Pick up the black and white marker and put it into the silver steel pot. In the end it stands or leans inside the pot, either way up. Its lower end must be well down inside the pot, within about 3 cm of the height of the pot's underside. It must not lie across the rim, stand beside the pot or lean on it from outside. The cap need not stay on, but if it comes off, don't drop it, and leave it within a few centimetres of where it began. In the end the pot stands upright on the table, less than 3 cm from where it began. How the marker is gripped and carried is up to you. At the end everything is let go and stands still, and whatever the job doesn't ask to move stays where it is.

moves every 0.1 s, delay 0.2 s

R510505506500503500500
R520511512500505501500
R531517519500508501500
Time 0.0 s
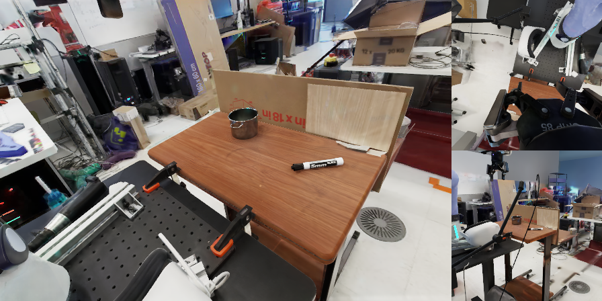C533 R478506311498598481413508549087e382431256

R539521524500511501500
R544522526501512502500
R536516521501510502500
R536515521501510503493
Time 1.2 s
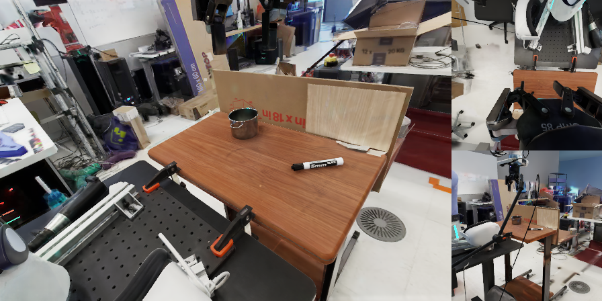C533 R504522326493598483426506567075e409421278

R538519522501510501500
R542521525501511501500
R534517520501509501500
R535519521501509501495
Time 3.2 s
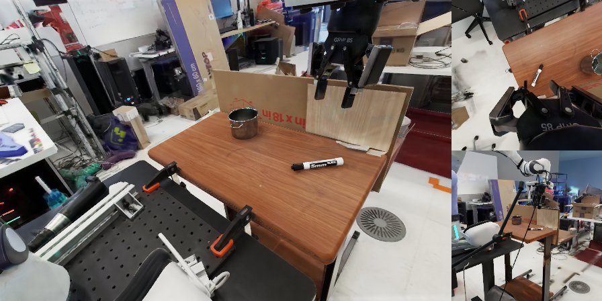C533 R545555351482598491461501592061e456441311

R522524514500512501500
R519521513501512501500
R517518511501510501500
R513512508501507500500
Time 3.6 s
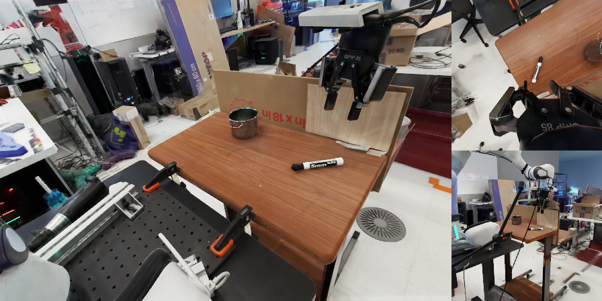C533 R550563354481598493470501595061e462448314

R511510506501507500500
R509508506501507500500
R508508506501507500500
R508509505501506500500
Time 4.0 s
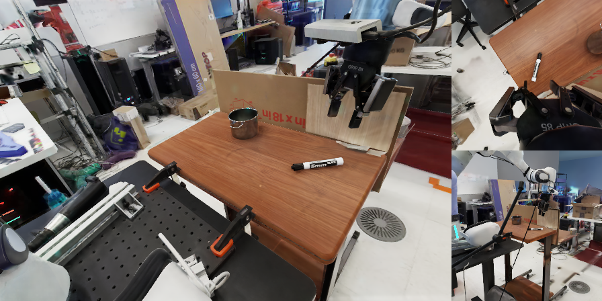C533 R552567355479598494475501597061e465452316

R508509505501506499500
R508509504501505499500
R507509504501504499500
R506506504
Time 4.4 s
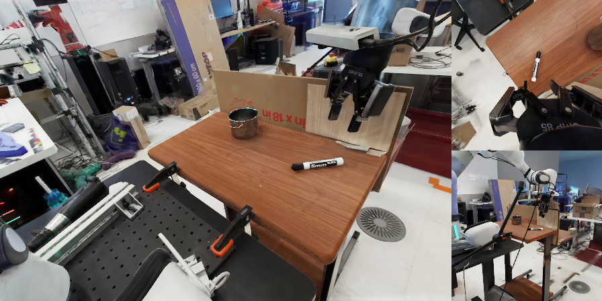C533 R552570356479598495478501598061e466453316

R506503504
R506500504
R506499504
R506499504
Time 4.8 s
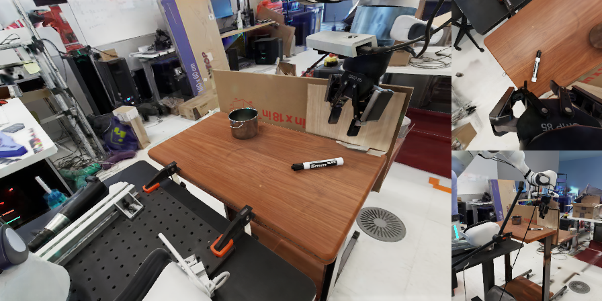C533 R552572356479598495479501598061e467454317

R505499503
R504500501
R502501500
hold
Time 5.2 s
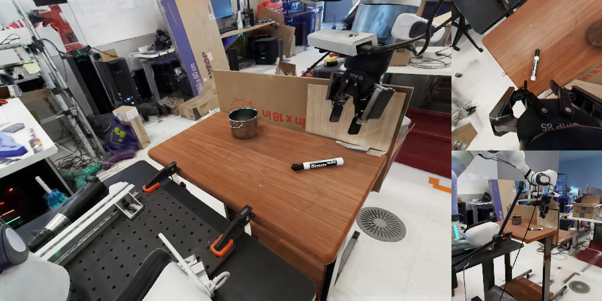C533 R553571357479598496481500598061e467455317

hold
hold
hold
hold
